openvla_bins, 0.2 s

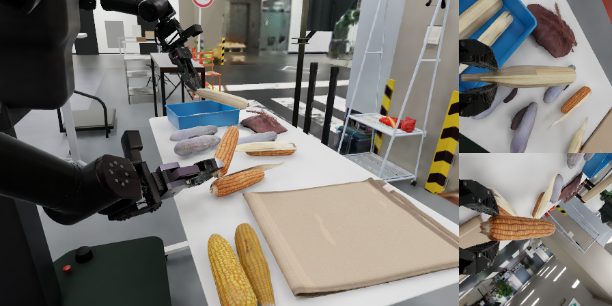R -28 41 755, 75 -16 64, 52 -46 -72, 43. L -132 -256 1221, 43 90 8, -43 28 -86, 24. Camera 426, 0 -92 -40

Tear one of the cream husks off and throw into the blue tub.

120 138 115 141 138 166 87 109 126 166 132 106 94 55
